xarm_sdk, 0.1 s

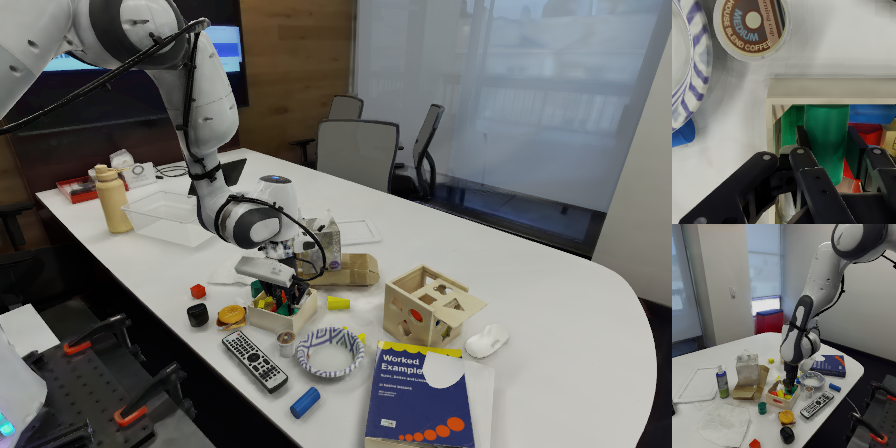R 543 -12 56, -1 0 -100, -26 97 0, 30. Camera 34 -595 659, 70 57 -43, 63 -78 -1
arm.set_servo_cartesian([543.5, -12.0, 56.4, 180.0, -0.8, -165.2])
arm.set_gripper_position(287)

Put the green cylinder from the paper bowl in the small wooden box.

arm.set_servo_cartesian([547.2, -12.2, 52.9, 180.1, -0.3, -165.1])
arm.set_gripper_position(0)
